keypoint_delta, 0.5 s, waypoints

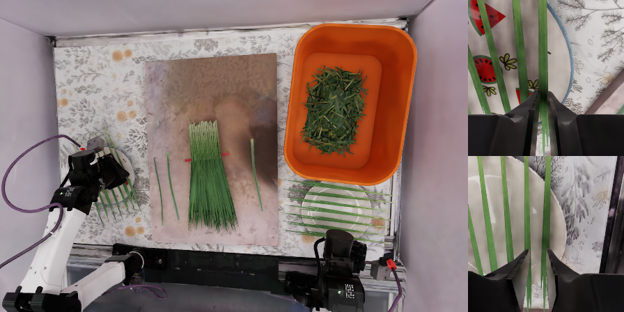R 188 812 -308, 43 90 6, -7 10 -99, 21. L -498 839 -129, -13 96 24, 92 3 38, 6. Camera 872, -15 99 -8, 99 15 0

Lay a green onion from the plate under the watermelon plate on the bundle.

R500500500500500504500500496 L530419501502495513510497518
